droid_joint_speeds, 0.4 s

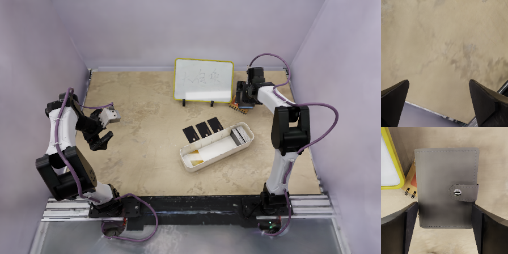R joints 5 116 86 -25 5 8, 490 -275 68, 57 -5 -82, -9 -100 0, 75. L joints 22 85 70 -72 25 83, 254 367 138, 19 -37 -91, -88 -48 1, 88. Camera -159 13 957, 49 -1 -87, -1 -100 1

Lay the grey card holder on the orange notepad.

[0.06, 0.06, -0.03, 0.09, 0.04, 0.05, 0.27, 0.00, 0.00, 0.00, 0.00, 0.00, 0.00, 0.00]
